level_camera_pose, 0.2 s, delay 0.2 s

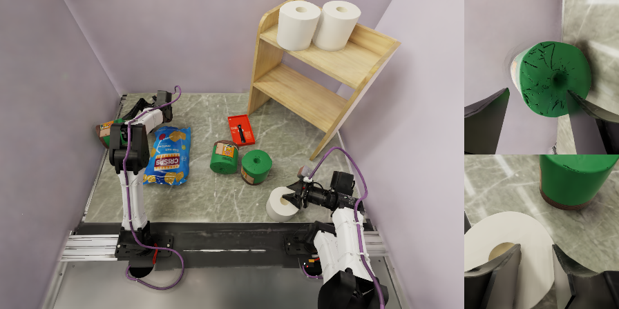R 222 755 295, -80 38 46, 50 1 87, 36. L -431 757 617, -89 36 29, 37 93 -2, 70. Camera 857, 2 86 52, 100 -2 0
R555689324420538546550501587036 L392689404411536529537593498070

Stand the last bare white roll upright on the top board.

R556682323422542546551501586000 L392689404411536529537593498069
